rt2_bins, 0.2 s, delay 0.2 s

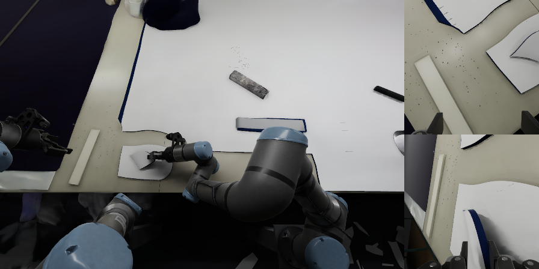R 374 259 60, 5 86 -51, 16 -51 -85, 26. L 360 549 252, 21 -15 -97, -58 -82 0, 88. Camera 121 1 875, 42 1 -91, 1 -100 -1

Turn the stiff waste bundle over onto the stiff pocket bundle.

0 130 121 128 128 128 127 120 128 128 128 128 128 128 0
